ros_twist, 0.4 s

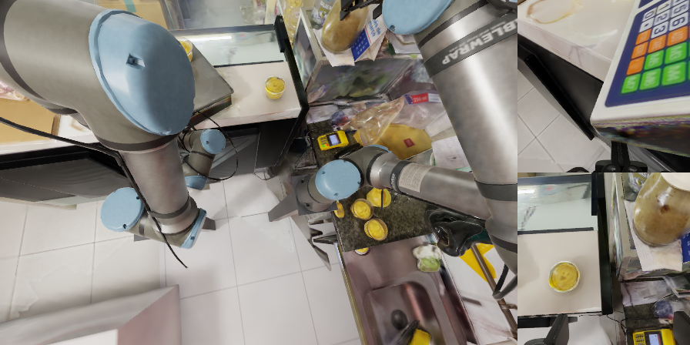R 377 -365 420, 48 -1 -88, 0 -100 0, 87. L 297 240 4, 43 61 -66, 65 -72 -24, 0. Camera -113 -3 746, 29 -12 -95, -15 -99 7

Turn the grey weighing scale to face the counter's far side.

right_twist: {linear: {x: 0.000, y: 0.000, z: 0.000}, angular: {x: 0.00, y: 0.00, z: 0.00}}
right_gripper: {position: 0.088}
left_twist: {linear: {x: 0.004, y: 0.023, z: 0.002}, angular: {x: 0.02, y: 0.02, z: -0.03}}
left_gripper: {position: 0.000}
